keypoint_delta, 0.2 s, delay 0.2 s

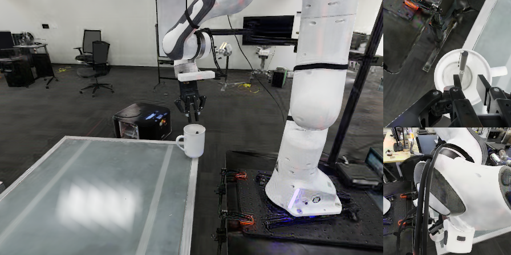R 11 415 844, 16 91 -37, -93 1 -37, 27. Camera 580, 0 47 88, 100 -1 0

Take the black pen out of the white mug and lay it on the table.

R500499507502500497493498494
